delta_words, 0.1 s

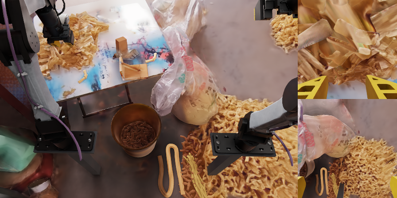R 366 400 516, 2 87 50, 100 -2 -1, 93. L -364 632 649, -1 99 15, 100 0 5, 38. Camera 718, -1 86 51, 100 1 0

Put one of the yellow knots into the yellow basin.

R right 0 L right 22 up 7 near 35 tipnear 1 cw 5 tipleft 2 open 1
